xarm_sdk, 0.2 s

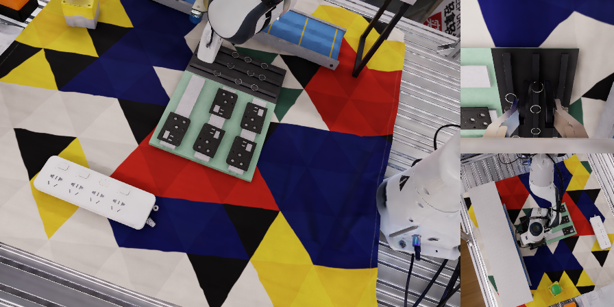R 509 -218 32, 1 -1 -100, 1 -100 1, 15. Camera 399 423 743, -1 -49 -87, -94 -30 18
arm.set_servo_cartesian([509.2, -217.7, 32.2, 179.4, -0.5, 0.4])
arm.set_gripper_position(164)

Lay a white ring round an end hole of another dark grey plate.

arm.set_servo_cartesian([505.0, -215.3, 48.5, 180.1, -0.1, 0.3])
arm.set_gripper_position(108)
